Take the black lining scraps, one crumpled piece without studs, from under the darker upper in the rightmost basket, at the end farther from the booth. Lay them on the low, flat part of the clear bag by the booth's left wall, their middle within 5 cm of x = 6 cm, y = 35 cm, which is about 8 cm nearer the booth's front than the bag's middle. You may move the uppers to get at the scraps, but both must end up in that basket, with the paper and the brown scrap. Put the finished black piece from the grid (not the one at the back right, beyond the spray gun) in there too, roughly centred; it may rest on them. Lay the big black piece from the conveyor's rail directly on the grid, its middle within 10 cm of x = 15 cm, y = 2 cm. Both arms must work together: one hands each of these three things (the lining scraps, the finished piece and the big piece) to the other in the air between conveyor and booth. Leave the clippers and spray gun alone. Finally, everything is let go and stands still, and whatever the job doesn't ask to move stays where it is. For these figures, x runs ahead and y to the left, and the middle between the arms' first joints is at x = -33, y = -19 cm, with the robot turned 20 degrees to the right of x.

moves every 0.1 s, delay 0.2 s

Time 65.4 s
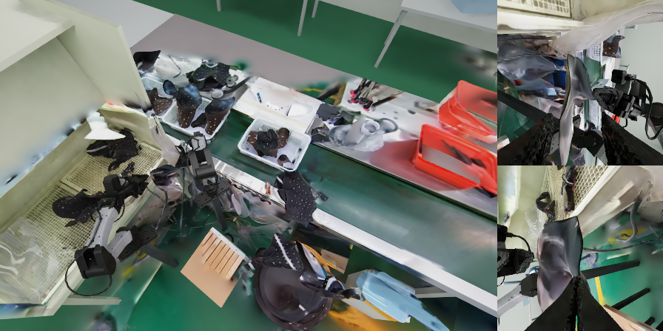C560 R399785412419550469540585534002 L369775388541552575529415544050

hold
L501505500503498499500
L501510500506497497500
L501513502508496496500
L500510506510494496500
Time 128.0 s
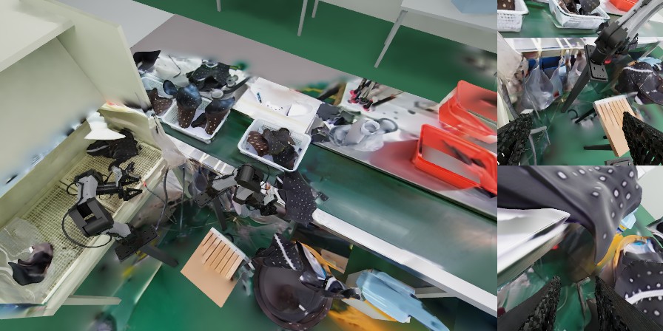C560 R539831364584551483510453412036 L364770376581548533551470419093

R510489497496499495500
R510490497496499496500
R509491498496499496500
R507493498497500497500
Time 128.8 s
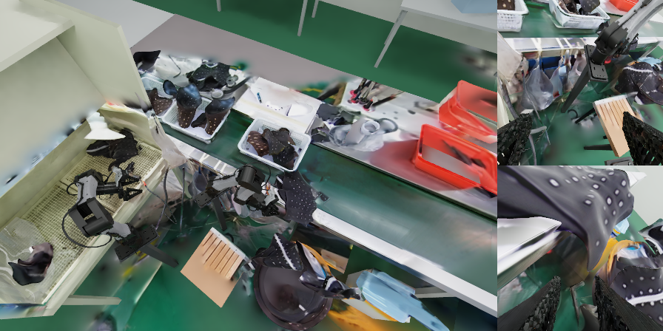C560 R542829363586547481508449414036 L364770376581548533551470419093

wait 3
R504498500498500498500
R508498499496500497500
R513499497495501497500
R515503494496501499500
R516506491497501500500
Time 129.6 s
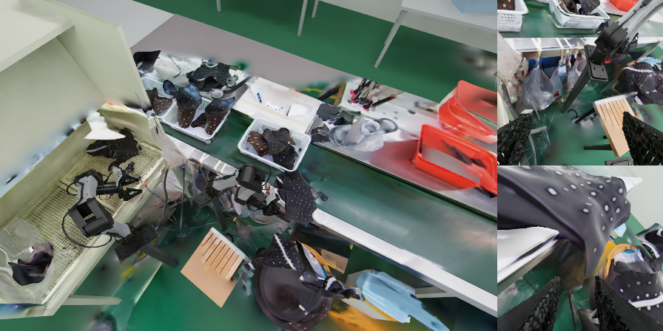C560 R544828363588544480507447416036 L364770376581548533551470419093

R515509490
R512515489500501503500
R510520489501501505500
R509522489502500505500
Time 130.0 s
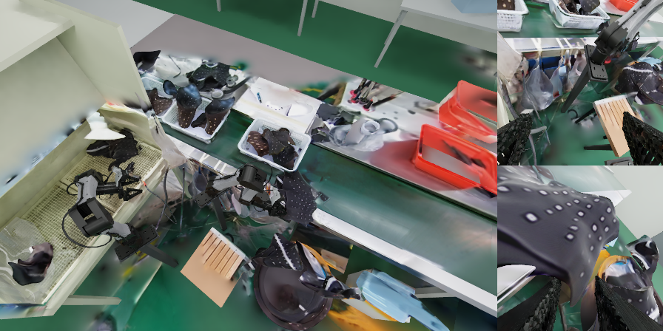C560 R553824361591536478503442418036 L364770376581548533551470419093

R509521488502500506500
R509519487502500506490
R509518488503500506490
R509518487503500506495
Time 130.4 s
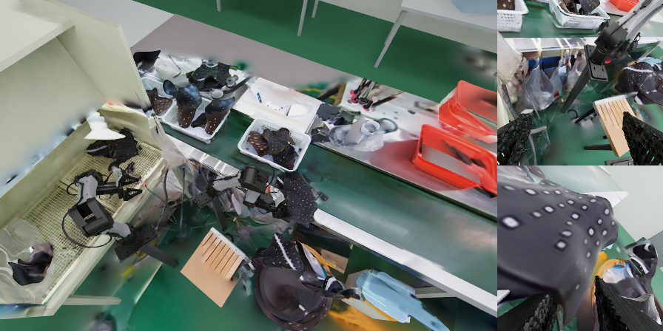C560 R559825358591535478502442419032 L364770376581548533551470419093

R509518485503500506500
R510517483502501506500
R510516481502501506500
R507517481502502506500
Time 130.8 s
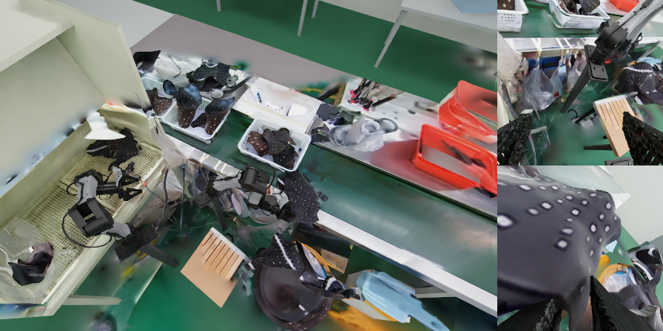C560 R564826356592535480504442419027 L364770376581548533551470419093

R503519481502503506500
R497519483502504506500
R494519484502504507500
R493519485503504507500
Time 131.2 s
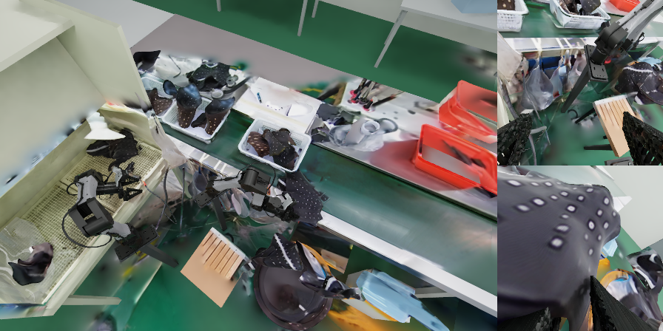C560 R569825355592534481505442419027 L364770376581548533551470419093

R492519486503504507500
R492519486503504506473
R492518486503504506473
R492520490505503507482
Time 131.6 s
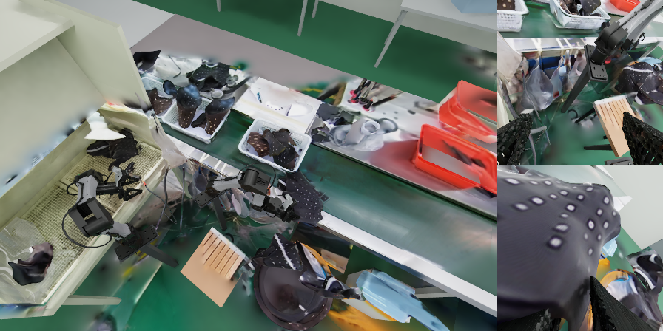C560 R569825354592534480504441420023 L364770376581548533551470419093

R490528505506499510488
R493523511505497508490
R493522511505497507490
R493522510505497507490
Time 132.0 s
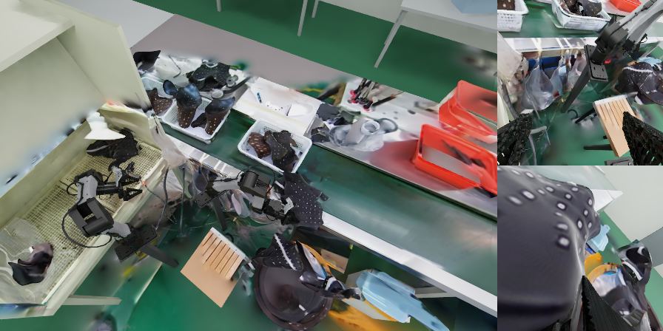C560 R568824347591533474499440420011 L364770376581548533551470419093

R495512508504499507490
R496502506503500507490
R497489503502502508490
R498477501501503508490
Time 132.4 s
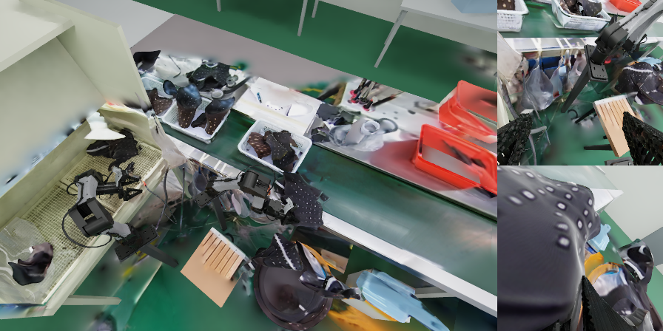C560 R568825347591533474499441419011 L364770376581548533551470419093

R496461500500503507490
R495448499499503504490
R495433498
R498419495497502495490
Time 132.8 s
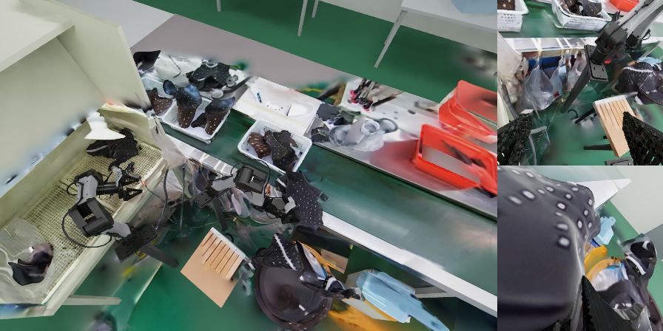C560 R566821348585546474505445417011 L364770376581548533551470419093

R502427492495502491490
R499423500496499491490
R495421510498495494490
R496430509498495493490
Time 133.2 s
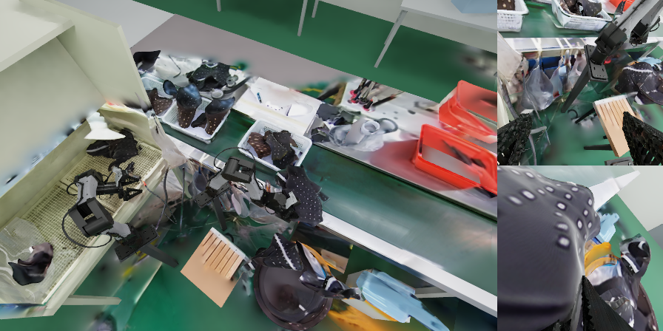C560 R564809350583550475507446416011 L364770376581548533551470419093

R495424522498490492490
R491429535499485494490
R488434542500482496490
R489434542499482493490
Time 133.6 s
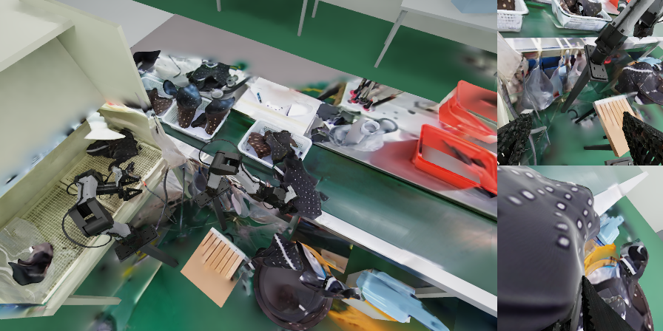C560 R559797357581556484517452414011 L364770376581548533551470419093

R490440537499483493490
R495450526498488492490
R495449526498488491490
R495445528498487489490
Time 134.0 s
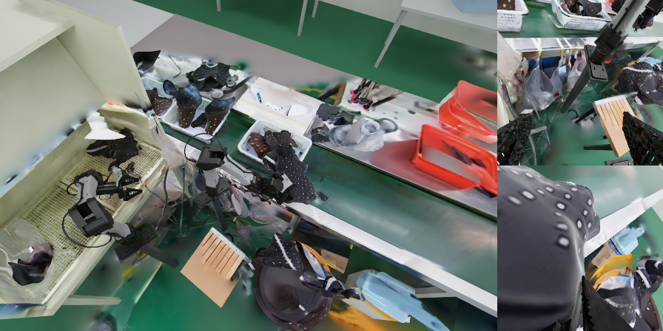C560 R554790369579561500533457416011 L364770376581548533551470419093

R495439531498485487490
R499439525497487485490
R501443522497489485490
R501447518497490485490
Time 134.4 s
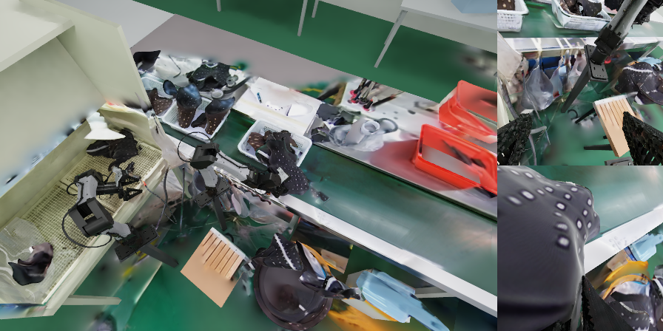C560 R547786380574565513547463420011 L364770376581548533551470419093

R502449517497491485490
R504448514497492484490
R506448511497493483490
R508449508497494483490
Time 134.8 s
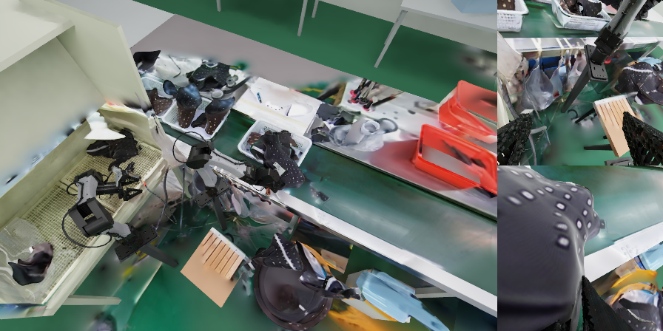C560 R544785387571567520554466423011 L364770376581548533551470419093

R509449506497494483490
R510449506497495482490
R510449506497495482490
R510449507497495482490
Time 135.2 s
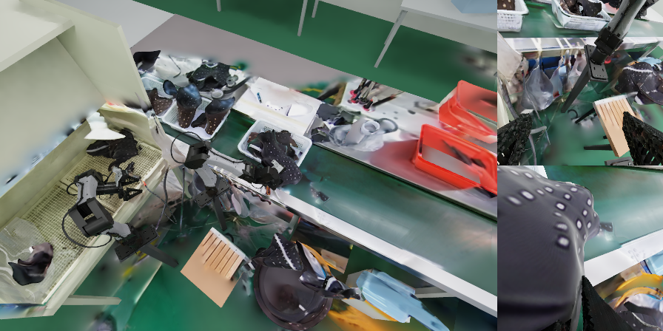C560 R542784390569568524558468425011 L364770376581548533551470419093

R511450504497496482490
R513451501497497481490
R514452499497497481490
R515452499497498481490
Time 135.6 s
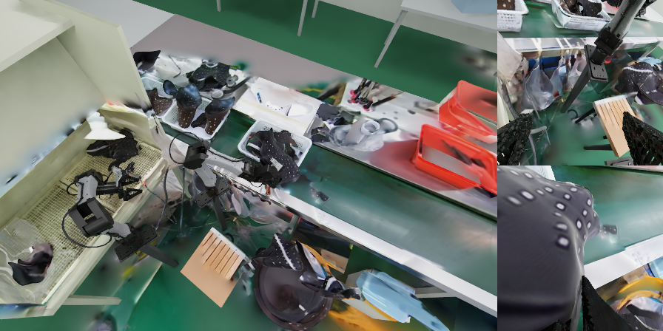C560 R540783392568569526560469426011 L364770376581548533551470419093

R515452498497498481490
R515452498497498481490
R514456498497498482490
R512467498498499486490
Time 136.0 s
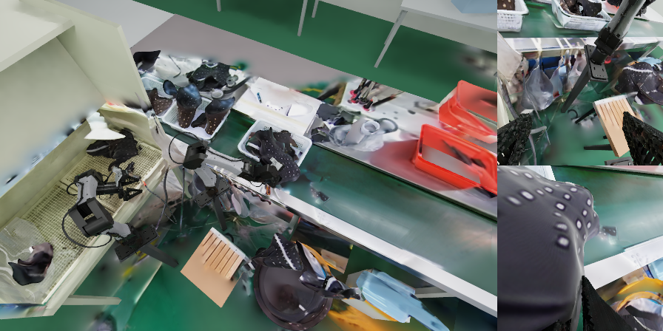C560 R541781392569567526560467427011 L364770376581548533551470419093

R510481497498500490490
R508490497499501494490
R506494497499501496490
R504497498
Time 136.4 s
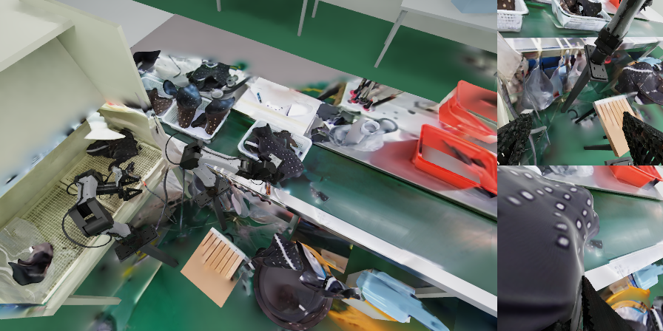C560 R543772392576559527557459429011 L364770376581548533551470419093

R502499498
hold
R500502499
R499503499
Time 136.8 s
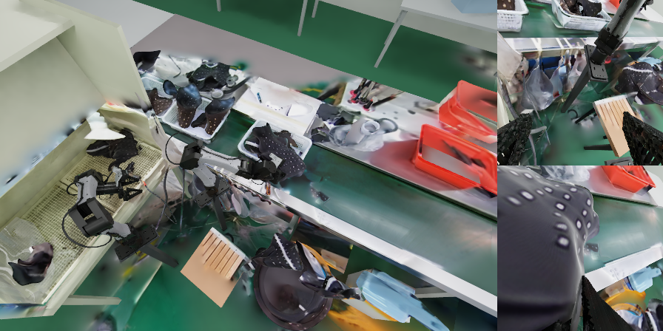C560 R544771392578557527556457429011 L364770376581548533551470419093

R500502499
R499502499
R499502499
R499503499
R499503498
R499502499
R499502499
R499502500
R499502500
R499502500
R494497510499495501490
R488492521498491501490
R481486530497486500490
R475480539496482500490
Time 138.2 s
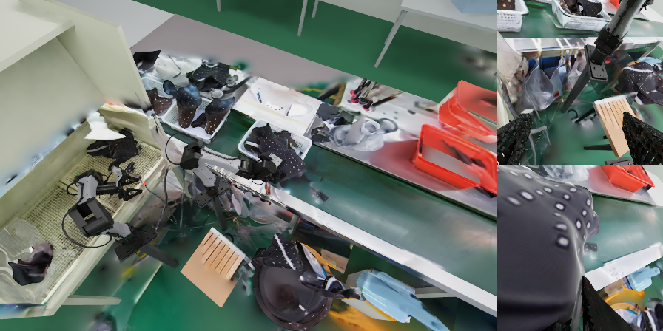C560 R544771392578557527556456430011 L364770376581548533551470419093

R477481535496483500490
R473483535496482501490
R469488536496481503490
R465489537496480503490
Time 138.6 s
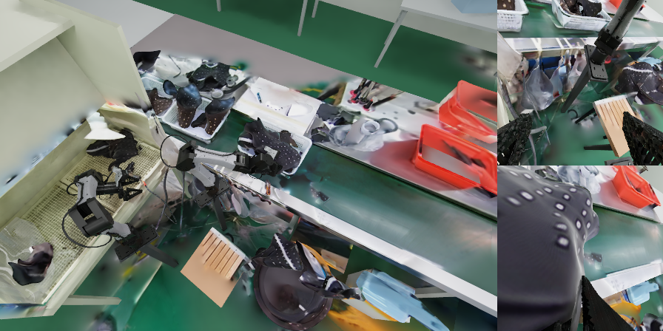C560 R539764402575556535564451441011 L364770376581548533551470419093

R462487538497479502490
R459487536497479502490
R459489534497479503490
R457490533496479503490
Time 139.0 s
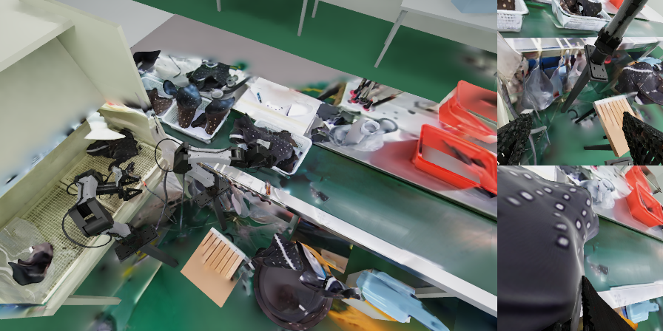C560 R530760412568558545573448455011 L364770376581548533551470419093

R455492531496478503490
R454493529496479503490
R451494526497479503490
R450494525497478503490
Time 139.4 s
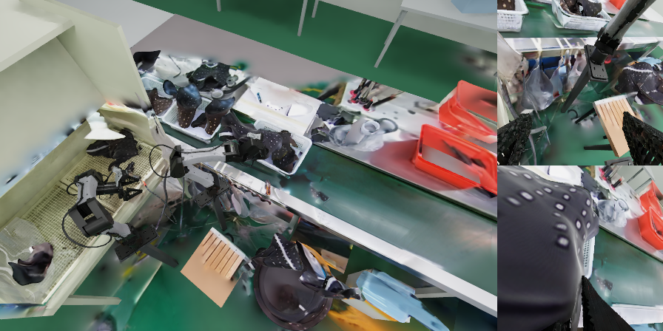C560 R520756421560559554579445472011 L364770376581548533551470419093

R451496523497479504490
R449497521496478504490
R447498519496478504490
R449499516496479504490
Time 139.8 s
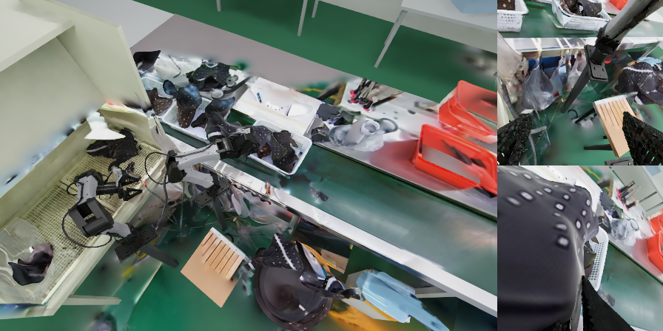C560 R508753428550560562582443489011 L364770376581548533551470419093

R447500513496479504490
R446501512496478504490
R449502510496479504490
R447502507496479504490
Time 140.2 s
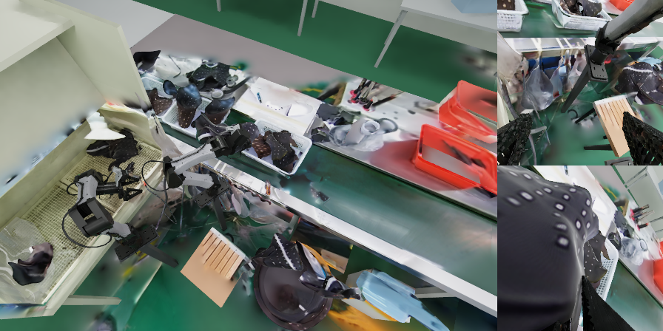C560 R495751433538562568581442507011 L364770376581548533551470419093

R445503505496478504490
R449504503496480505490
R448505501496479505490
R447506499495478505490
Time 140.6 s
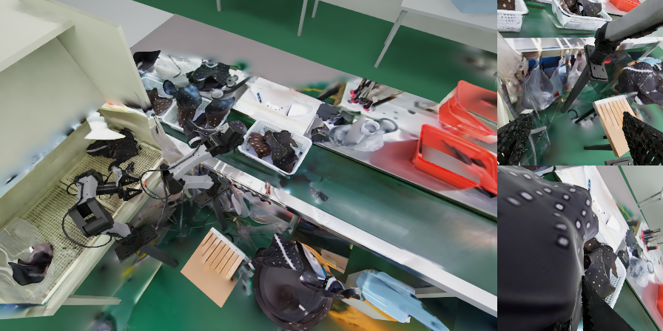C560 R482751436526564572577441524011 L364770376581548533551470419093

R452507498495480505490
R450507495495478505490
R449509493494477505490
R455508493495480505490
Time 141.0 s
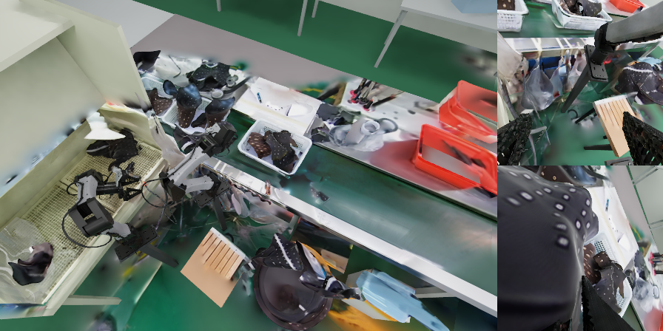C560 R470751437513566574571442540011 L364770376581548533551470419093

R453509490494479505490
R451511487494477505490
R459510489494481506490
R458513486493480506490
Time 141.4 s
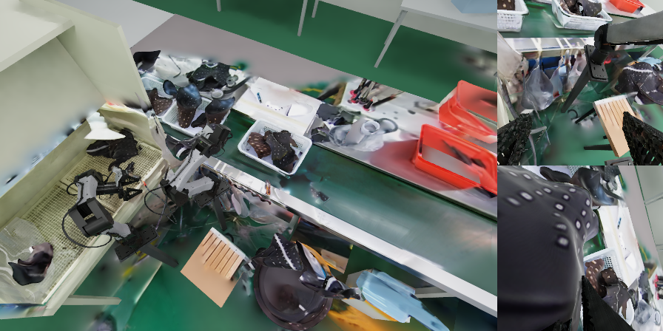C560 R459752436498568573560442555011 L364770376581548533551470419093

R455516484492478506490
R449519481491473505490
R449524478489472505490
R453529476487473505490
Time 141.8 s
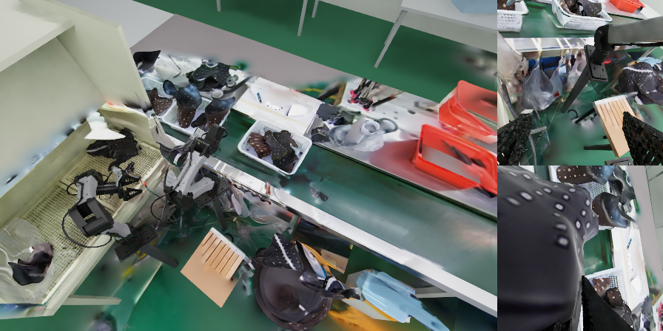C560 R447753434483569570546443567011 L364770376581548533551470419093

R455531475487473505490
R457531475487473504490 L506489495500500505460
R458531474487473504490 L511479489501500511460
R461530475487475504490 L516469483503500516476
